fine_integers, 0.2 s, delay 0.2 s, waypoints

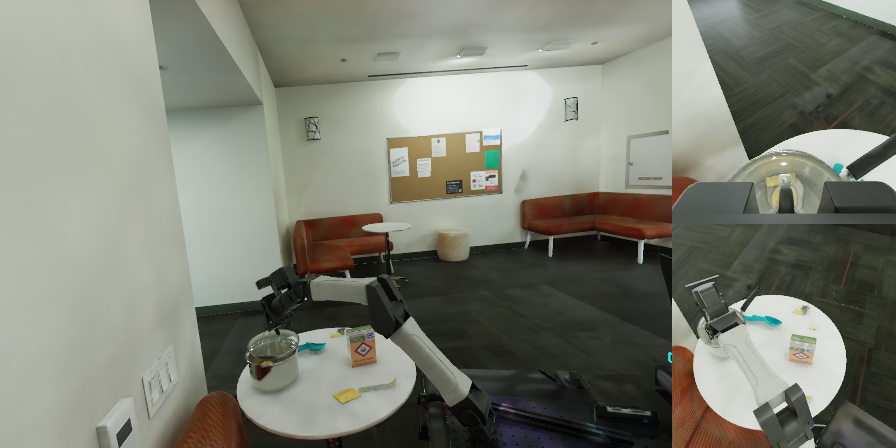R 590 -244 182, 75 -40 -52, -46 -89 1, 11. Camera 138 696 646, 21 -97 -14, -98 -20 -9
58986,-24443,18223,24800,-6015,13821,1113

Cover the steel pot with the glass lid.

59919,-24976,18498,25350,-5234,14070,0
